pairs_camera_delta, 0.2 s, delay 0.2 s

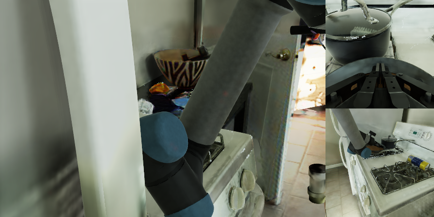R -217 131 752, -77 32 55, 47 -31 83, 1. Camera 467, 0 -94 -35

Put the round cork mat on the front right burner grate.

position x=+3 y=+7 z=+1 rotation rx=+0.0 ry=+0.1 rz=-0.2 grip=-1
